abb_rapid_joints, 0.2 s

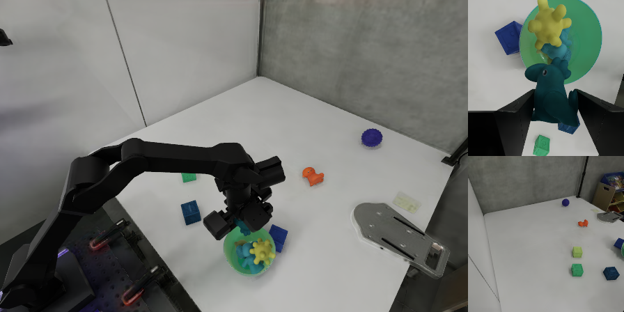R joints -24 134 110 -62 -5 70, 434 -181 164, 10 4 -99, -99 7 -10, 47. Camera 178 -415 729, 52 51 -69, 71 -71 0
MoveAbsJ [-24.5,133.8,110.5,-62.0,-4.6,69.5], vmax, fine, tool0;
g_MoveTo 47.4;

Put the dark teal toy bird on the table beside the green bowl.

MoveAbsJ [-24.5,133.2,113.1,-65.3,-4.5,69.7], vmax, fine, tool0;
g_MoveTo 42.4;
